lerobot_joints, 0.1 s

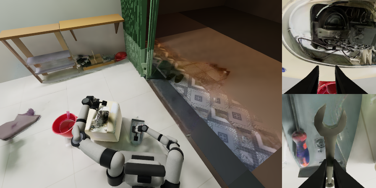R joints -29 13 -62 -84 -81 -25 -61, 418 92 109, 25 14 -96, -1 99 14, 10. L joints -61 63 -43 -69 -10 -2 -89, 486 465 410, -1 0 -100, -100 -9 1, 24. Camera -55 24 1347, 63 3 -78, 7 -100 2
{"right_j1.pos": -28.5, "right_j2.pos": 12.8, "right_j3.pos": -61.5, "right_j4.pos": -83.8, "right_j5.pos": -81.2, "right_j6.pos": -25.4, "right_j7.pos": -61.1, "right_grip.pos": 11, "left_j1.pos": -61.1, "left_j2.pos": 62.5, "left_j3.pos": -42.8, "left_j4.pos": -69.0, "left_j5.pos": -9.9, "left_j6.pos": -2.2, "left_j7.pos": -88.7, "left_grip.pos": 26}

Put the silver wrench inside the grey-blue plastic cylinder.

{"right_j1.pos": -27.7, "right_j2.pos": 11.0, "right_j3.pos": -61.3, "right_j4.pos": -80.8, "right_j5.pos": -82.8, "right_j6.pos": -25.4, "right_j7.pos": -60.0, "right_grip.pos": 0, "left_j1.pos": -61.1, "left_j2.pos": 62.5, "left_j3.pos": -42.8, "left_j4.pos": -69.0, "left_j5.pos": -9.9, "left_j6.pos": -2.2, "left_j7.pos": -88.7, "left_grip.pos": 26}
